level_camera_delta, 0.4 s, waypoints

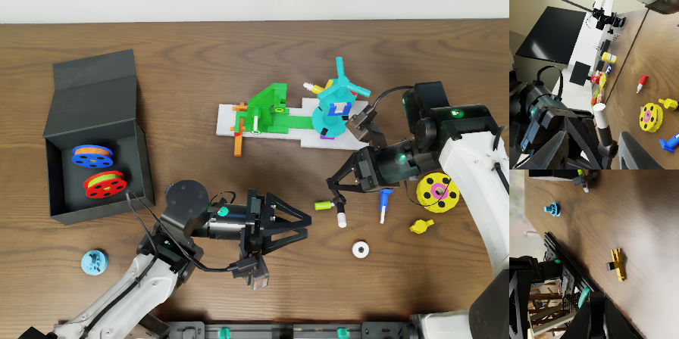R 127 702 219, -78 61 -11, 58 78 23, 8. L 64 662 135, 100 3 -8, -6 94 -34, 31. Camera 915, -2 94 33, 100 2 0

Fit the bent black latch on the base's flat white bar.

R478470483518485515492 L500503499499500500501
